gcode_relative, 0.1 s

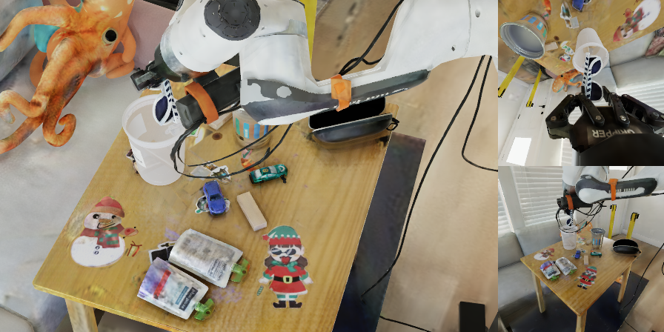R 795 32 249, 46 -40 -79, 66 75 1, 45. Camera 488 948 1195, 10 -62 -78, -99 -16 0

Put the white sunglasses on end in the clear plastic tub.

G91 G1 X2.5 Y-1.0 Z-0.3 A-0.3 B-0.4 C0.4 S4.7
